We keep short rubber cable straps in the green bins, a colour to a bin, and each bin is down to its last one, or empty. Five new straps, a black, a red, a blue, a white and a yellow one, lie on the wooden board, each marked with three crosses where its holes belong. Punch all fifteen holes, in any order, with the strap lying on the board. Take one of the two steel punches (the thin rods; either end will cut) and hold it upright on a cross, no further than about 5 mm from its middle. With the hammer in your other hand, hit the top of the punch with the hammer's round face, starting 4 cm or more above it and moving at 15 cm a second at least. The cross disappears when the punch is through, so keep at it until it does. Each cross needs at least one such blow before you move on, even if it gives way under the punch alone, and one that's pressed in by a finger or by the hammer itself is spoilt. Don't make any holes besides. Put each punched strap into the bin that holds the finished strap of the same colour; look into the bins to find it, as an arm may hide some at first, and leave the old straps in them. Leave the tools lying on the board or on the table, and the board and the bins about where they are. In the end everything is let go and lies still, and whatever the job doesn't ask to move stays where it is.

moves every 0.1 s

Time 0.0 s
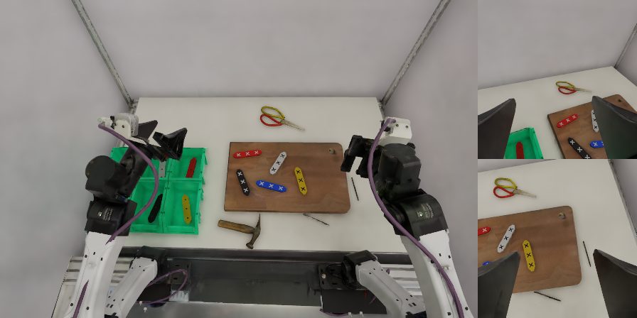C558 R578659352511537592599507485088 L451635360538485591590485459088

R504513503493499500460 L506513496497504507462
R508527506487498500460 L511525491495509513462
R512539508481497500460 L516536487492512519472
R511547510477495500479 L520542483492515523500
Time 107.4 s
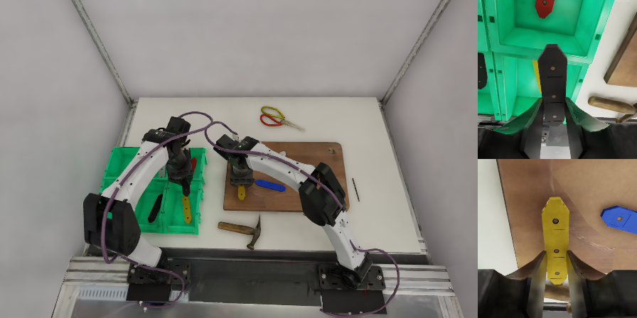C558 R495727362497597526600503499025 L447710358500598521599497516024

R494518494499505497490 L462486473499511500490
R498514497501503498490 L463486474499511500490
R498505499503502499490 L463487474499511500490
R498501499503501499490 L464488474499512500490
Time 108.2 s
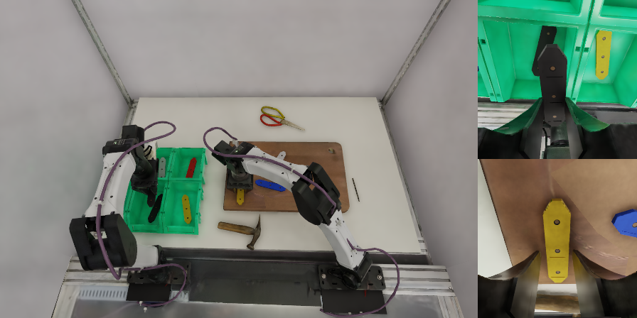C558 R494735361500597524600501495040 L420709349498599517600501505024

R499496498 L486492482500510499490
R500496498 L485493482500509498490
R500496499 L489492484501507498490
R501496500 L496495487501507498490
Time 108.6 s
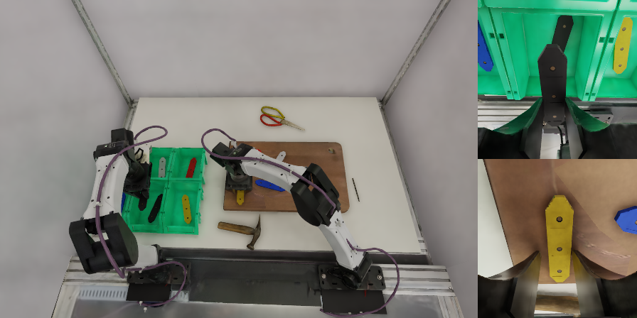C558 R493735360501597526600500495040 L414711346498599515600502501024

R502496501 L501497489502506497490
R501497500 L503499490502504497490
R501497500 L502499493503503497490
R501497500 L502497496505503498490
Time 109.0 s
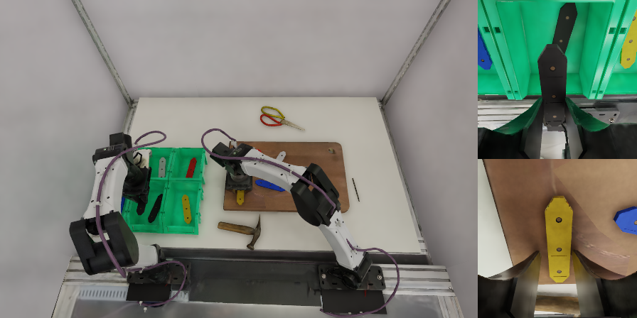C558 R493735360501597526600500495040 L413713343499599512600501498024

R501497500 L502497498506502498490
R501497500 L502497499506502498490
R500497500 L502495500506502498490
R500497501 L503492501506502498490
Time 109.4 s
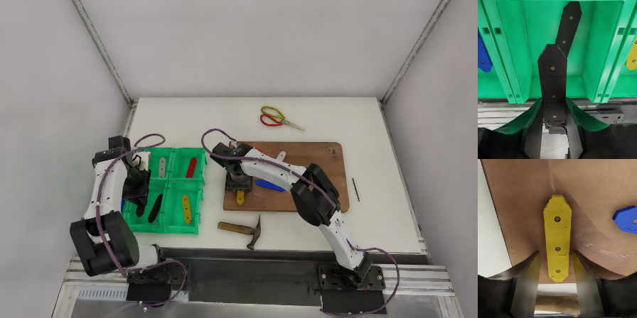C558 R494735360502597526600500495040 L412716343499599512600501498024

R500497501 L505491501505502498490
R500497501 L506490500505502498490
R499497501 L506490499505502498490
R499497501 L506490499504502498490
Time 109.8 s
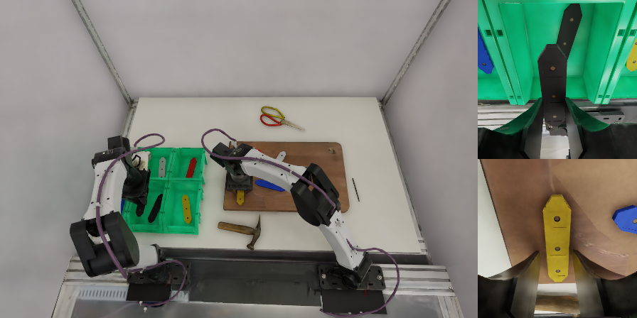C558 R494735360502597526600499495040 L411715343499599514600501497024

R499497501 L506491499504502498490
R499497501 L505494499
R499497501 L503497498
R499497500 L502499498
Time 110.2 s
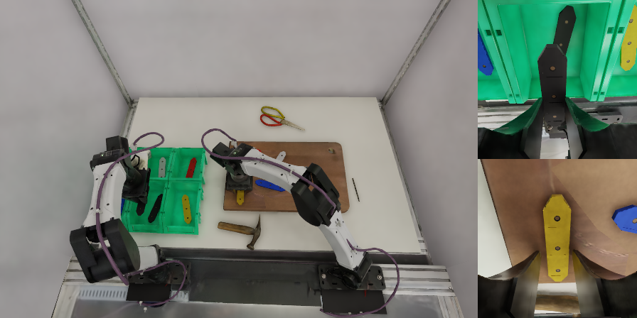C558 R494734360502597526600500495040 L412713343501598518600500496024

R499498500 L501499498
hold
hold
hold
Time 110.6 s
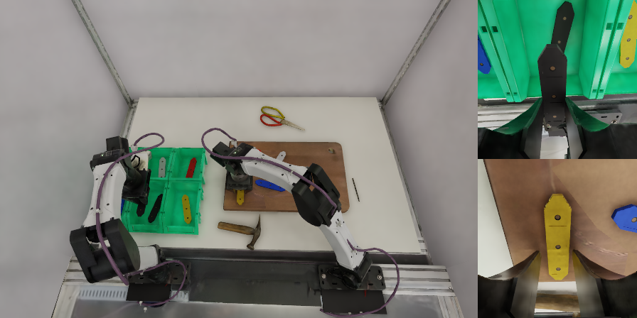C558 R494734360501597526600500495040 L413713342502599517600499496024

hold
L499499502
L499499502
L499499502
L499499502
L499499502
R500486500 L501513502
R500471500 L502527503
R499471500 L502526502
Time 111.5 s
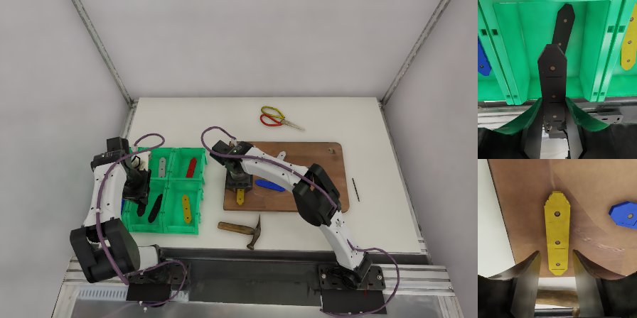C558 R493730361501596526600500495040 L413716342502599517600499496024

R509469499 L502536501
R523472494501500499500 L501539504
R536477492502500498500 L501544505
R544482492503499497500 L501545504
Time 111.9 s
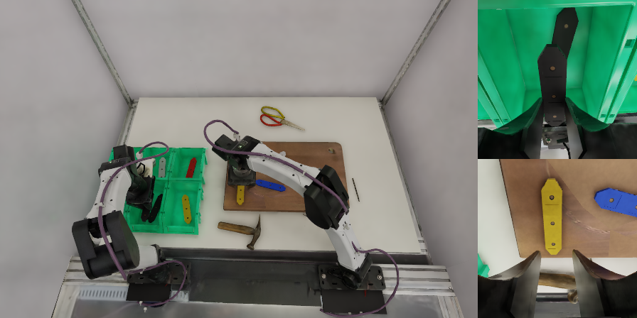C558 R497721358499596528600502496040 L413726342502599515600498495024

R548488496504500497530 L500536506
R546493502505500498530 L500529507503499502490
R544497503506500498523 L500519506503498502490
R542497503507499498500 L501513504502498501490
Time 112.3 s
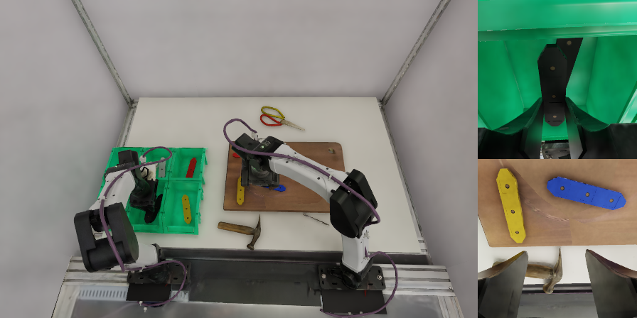C558 R512716355500595530600501495070 L413732343502599516600499495024

R541496504507499498500 L501509500501498501514
R541495504508499498500 L501509498500498501512
R541495505507499498500 L501509496499498501512
R543497504507499497500 L501509496
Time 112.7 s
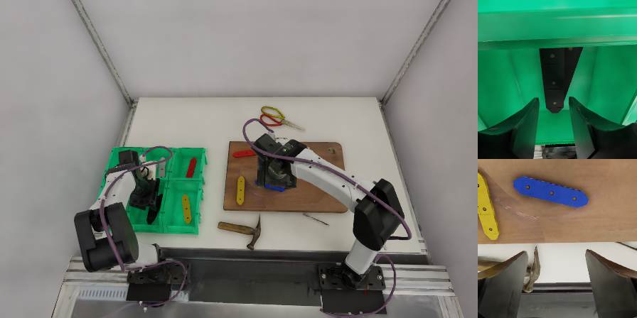C558 R524712354500594535600502495070 L413733344501598518600500495036

R542496503507499497500 L501507495
R543497503507498497500 L501504498
R543497502506498497500 L500487499
R543497503506498497500 L500471500
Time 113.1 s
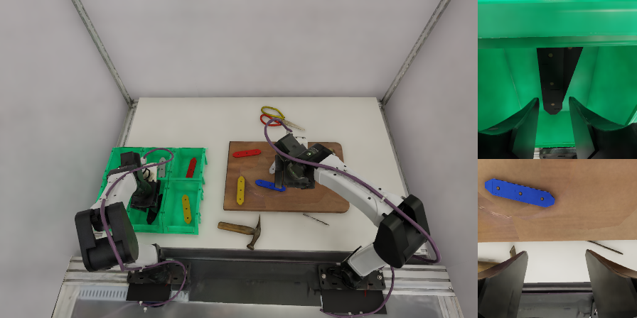C558 R536709353500592540600502495070 L413734343501599517600500496036

R529501504504498497500 L500471500
R524503504504498497500 L501458503
R522504503503498497500 L503453501
R526505502502499497500 L505449499
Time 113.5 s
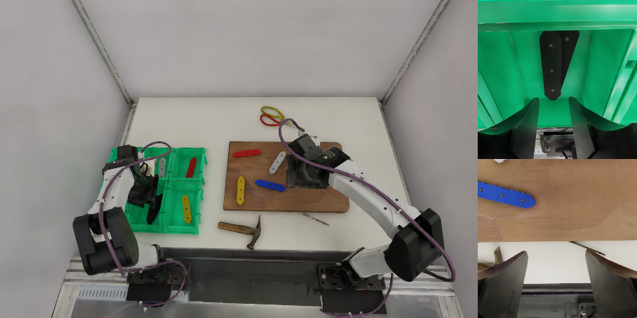C558 R545707352500590544600501496070 L413727344500599517600500497036

R532501502503499498500 L516452500
R535498501504498498500 L528458499500500498500
R526502501503498499500 L526471496
R526502500502497499500 L530479497499498498507
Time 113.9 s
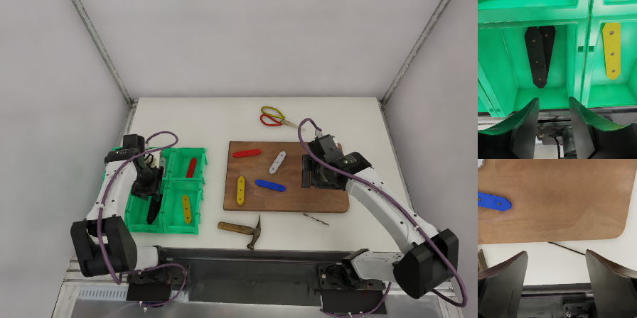C558 R557704351503588548600500494070 L420716346501598518600500494037

R527502501502496499500 L532484500500497498507
R534502500502497499500 L540486504501498498505
R537500500503497499500 L543487508502497498500
R536498500504496499500 L542488510502496498500
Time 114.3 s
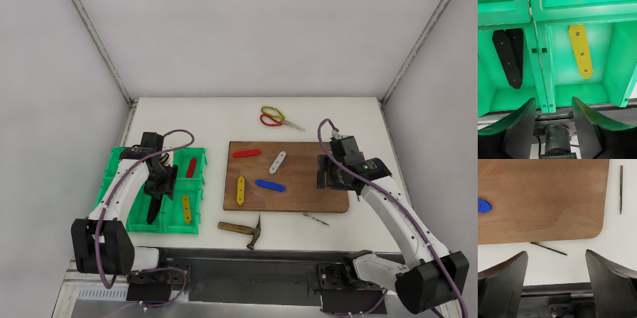C558 R568701350504586552600500492070 L433715347504598518600498492042

R536499500503495499500 L541490511502495499500
R536500500503494499500 L541491512502495499500
R536500501503494499500 L541491514503495499500
R522503502501493500500 L542491516504495498500
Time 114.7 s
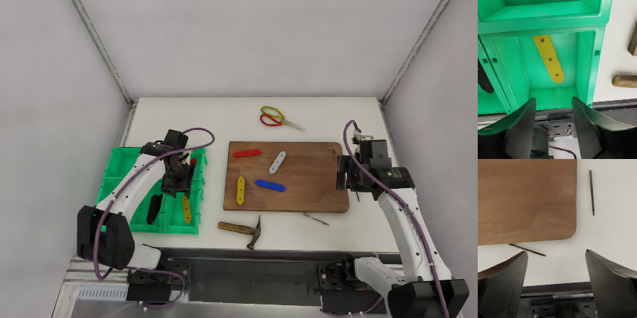C558 R582698348506583556600499490070 L446715348504599516600497492042

R508506505500493500500 L542490518505495498500
R497509506499493501500 L543491519505495498500
R495509507499494501500 L544490519505495498500
R496509507499496501500 L544493519505495498500
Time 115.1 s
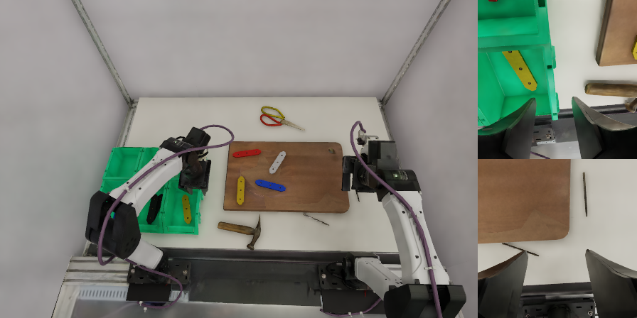C558 R583698348505583556600499493070 L460715351504598517600497493042

R496509507499497501500 L544495519505496498500
R497508507 L543499518505496497500
R498506506 L543501519505496497500
R499502504 L542505519505496497500
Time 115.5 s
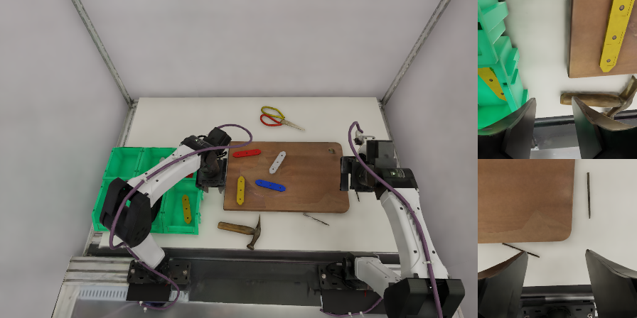C558 R583700349503583555600500495070 L473718354505598518600496494042

R500500502 L542506520506497497500
R500499501 L530502517506497497500
L528501517506497497500
L526499517506498497500
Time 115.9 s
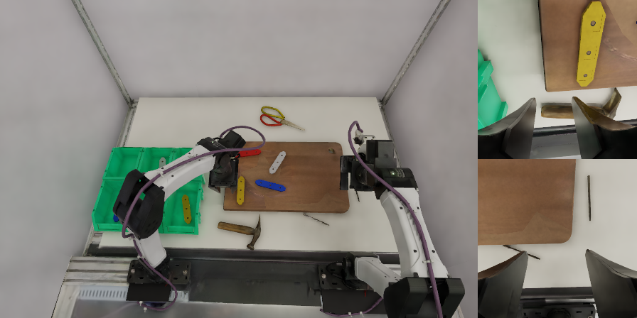C558 R583700350502583556600500496070 L481722356505598519600495495042

L527500517505498497500
L522499514504499498500
L518498513504499498500
L516495513505499498500
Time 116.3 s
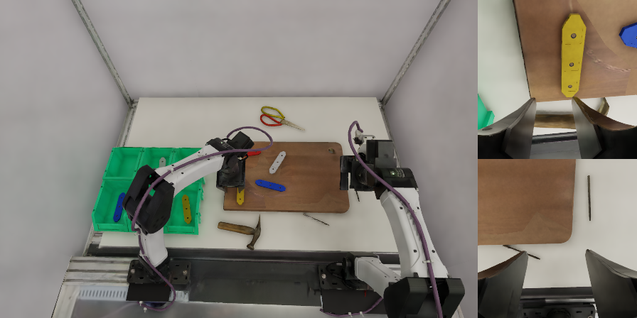C558 R583700350502583556600500496070 L487725358506598520600495496042

L516495513505499498500
L516495512504499498500
L514495512504499498500
L513495512504500498500
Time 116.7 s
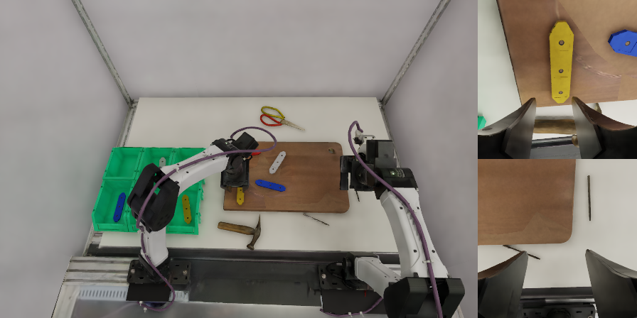C558 R583700350502583556600500496070 L491727358506598520600494497042

L513495511504500498500
L513494511504500498500
L511493511504500498500
L508492510504500499500
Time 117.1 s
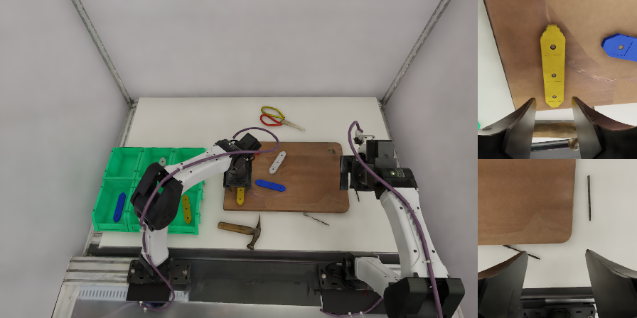C558 R583700350502583556600500496070 L493728359507598521600494497042

L506491510504500499500
L505490510504500499500
L505490509503500499500
L505491509503500499500
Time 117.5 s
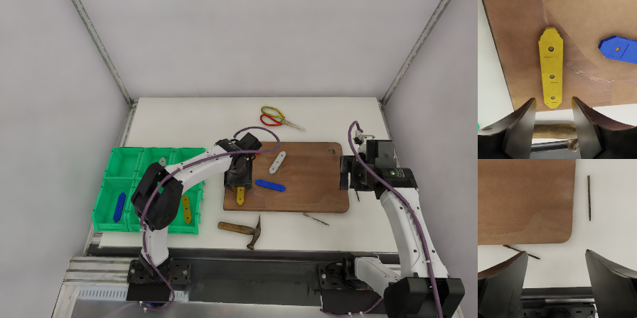C558 R583700350502583556600500496070 L494727360507597522600493497042

L504492508
L500496503
L498500500
L497501499
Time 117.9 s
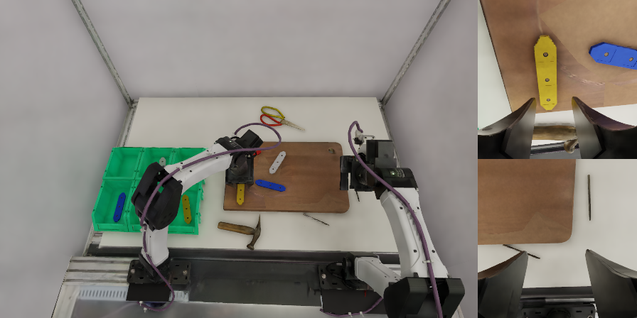C558 R583700350502583556600500496070 L495725362508597525600492497042

L498501498
L498501498
L498500498
L498500499
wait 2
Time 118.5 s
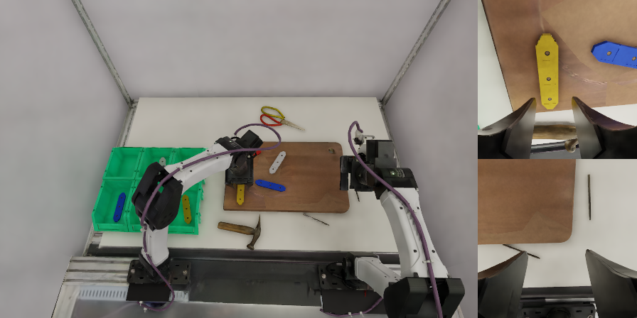C558 R583700350502583556600500496070 L494726361508597524600493497042

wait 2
L499511499498500502500
L499522499496501504500
L498528498495501505500
L497529497495501505500
L498521498497501503500
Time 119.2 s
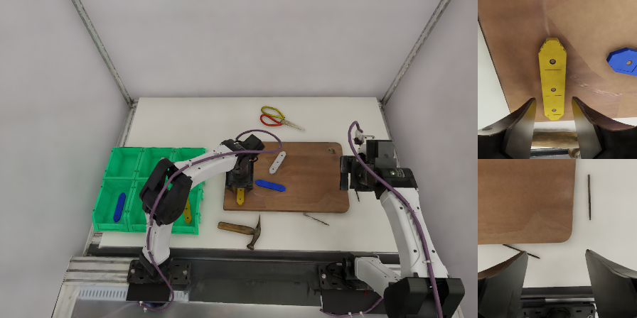C558 R583700350502583556600500496070 L493733360502598518600499497042

L499515499498501502500
L500510500
L500508500
L501505501501501500460
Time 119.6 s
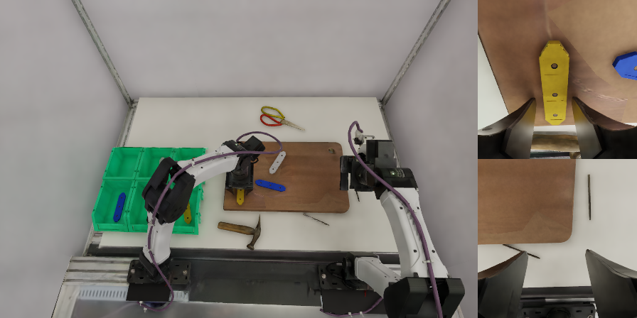C558 R583700350502583556600500496070 L493735360501599516600500497036

L501505501501501500460
L500505501500501500470
L500505500500501500477
L500505500500501500476
L500505500500501500476
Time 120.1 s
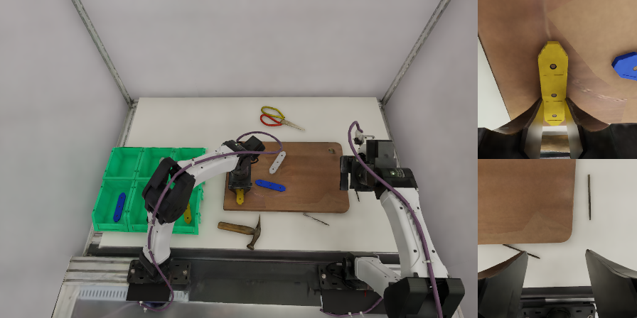C558 R583700350502583556600500496070 L493735360501599517600500496024

L502495502502501498490
L503486503504501496490
L504474504507500494490
L505463505509500491490
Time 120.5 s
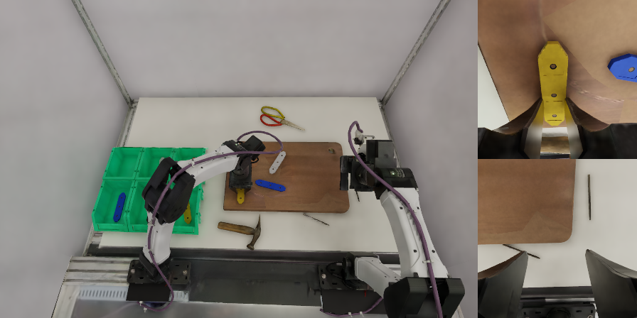C558 R583700350502583556600500496070 L494735361502598518600499496024

L504451504511500490490
L504444504512500488490
L494442499509500492490
L483445493504500496490
